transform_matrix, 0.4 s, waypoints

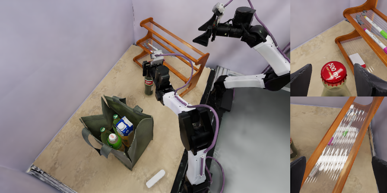R 244 -328 398, 99 -2 -17, 0 -99 11, 90. L 438 -142 265, 70 -71 3, -71 -70 -1, 58. Camera 177 438 874, 25 -50 -83, -90 -44 0
right matrix: 0.170 -0.001 0.985 0.244 0.108 -0.994 -0.019 -0.328 0.980 0.110 -0.169 0.398; gripper: 0.090
left matrix: -0.026 -0.713 0.701 0.438 0.016 -0.701 -0.713 -0.142 1.000 -0.007 0.030 0.265; gripper: 0.058

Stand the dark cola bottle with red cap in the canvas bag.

right matrix: 0.169 -0.001 0.986 0.244 0.106 -0.994 -0.019 -0.328 0.980 0.108 -0.168 0.398
left matrix: -0.028 -0.714 0.700 0.440 0.028 -0.700 -0.713 -0.146 0.999 -0.001 0.039 0.261
